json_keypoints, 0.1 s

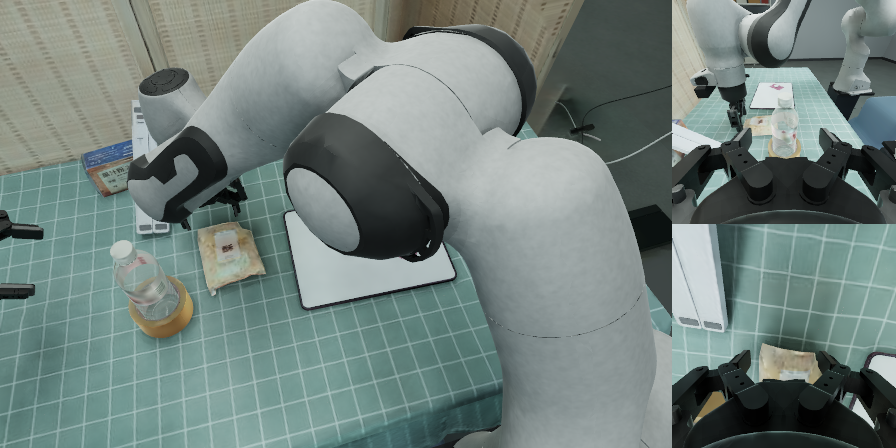R 559 82 49, 0 1 -100, 10 -100 0, 85. L 418 308 229, -6 -91 -42, -100 6 1, 85. Camera -8 4 803, 54 -16 -83, -28 -96 1
{"right": {"points": [558.5, 81.1, 169.0, 554.0, 133.9, 49.2, 564.2, 29.6, 48.8]}, "left": {"points": [424.8, 417.1, 278.6, 365.7, 311.3, 228.9, 470.4, 305.2, 228.2]}}

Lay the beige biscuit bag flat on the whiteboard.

{"right": {"points": [556.6, 79.3, 170.8, 551.7, 131.6, 50.9, 561.7, 27.4, 50.7]}, "left": {"points": [426.0, 417.4, 277.6, 366.9, 311.6, 228.0, 471.5, 305.4, 227.4]}}
